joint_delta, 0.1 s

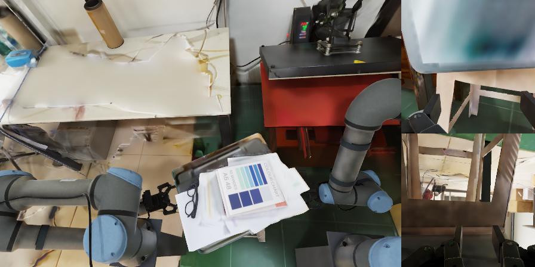R joints -91 -169 -131 -13 157 42, 232 -250 -120, -25 93 -29, -96 -27 -5, 36. L joints 3 -179 -138 -34 70 176, 228 278 -120, 39 -91 -14, -92 -39 1, 87. Camera -4 3 936, 47 17 -87, 8 -99 -15

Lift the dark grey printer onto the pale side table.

R525474490583516552499 L475489493518476495499
